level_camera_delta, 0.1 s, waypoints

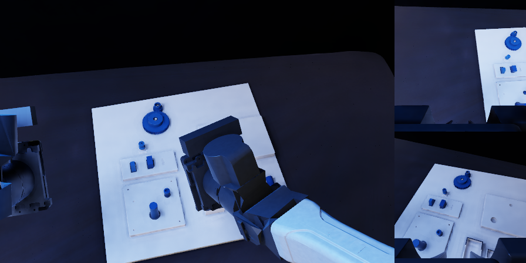R 14 708 380, -39 59 71, 88 2 47, 34. L -256 633 315, -10 78 62, 99 0 16, 23. Camera 823, 0 82 58, 100 0 0

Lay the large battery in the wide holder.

R546512504497517499505 L499500500501500501501
